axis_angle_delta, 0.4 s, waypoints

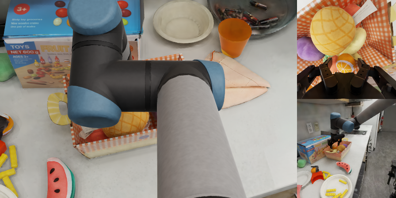R 656 -88 93, 22 -14 -97, 52 86 -1, 71. Camera 154 1 775, 55 -16 -82, -29 -96 0

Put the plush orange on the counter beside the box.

position: -0.1 0.0 -0.1; rotation: -0.30 -0.95 -0.05 0.1; gripper: 1.4
